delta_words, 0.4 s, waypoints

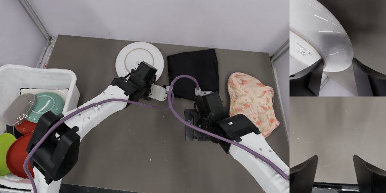R 195 660 156, 1 94 35, 100 -1 1, 69. L -35 691 386, 15 80 58, -21 60 -77, 56. Camera 770, 0 91 41, 100 -1 0

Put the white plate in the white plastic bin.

R tipaway 0 close 1 L left 112 up 104 near 48 tipnear 3 ccw 4 tipleft 1 close 40
